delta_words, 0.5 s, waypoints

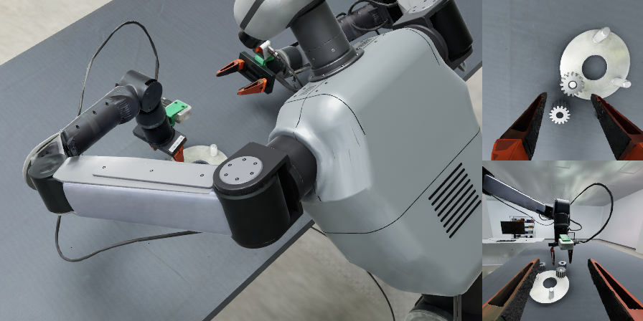R -19 1067 1145, -74 -22 -64, -65 0 76, 63. L -161 1157 1016, 13 98 17, 81 0 -58, 63. Camera 1218, 0 76 65, 100 0 0

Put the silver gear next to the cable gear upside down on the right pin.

R right 0 open 1 L left 40 up 2 near 29 tipaway 0 open 1
